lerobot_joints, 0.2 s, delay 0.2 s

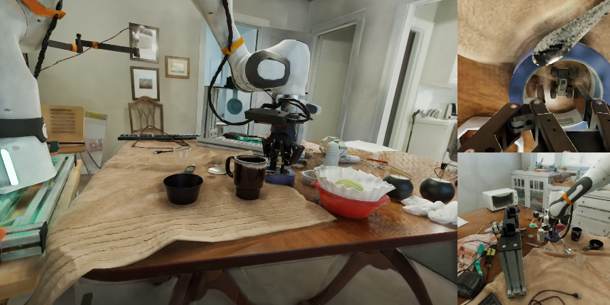R joints -13 37 -2 -105 2 142 -25, 626 -164 21, 0 0 -100, -16 99 0, 34. Camera 195 -650 210, 46 86 -22, 89 -46 8
{"j1.pos": -12.9, "j2.pos": 36.7, "j3.pos": -2.1, "j4.pos": -104.8, "j5.pos": 1.6, "j6.pos": 141.7, "j7.pos": -25.4, "grip.pos": 40}

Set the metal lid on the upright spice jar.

{"j1.pos": -12.5, "j2.pos": 28.0, "j3.pos": -2.3, "j4.pos": -105.7, "j5.pos": 1.2, "j6.pos": 133.8, "j7.pos": -24.8, "grip.pos": 40}
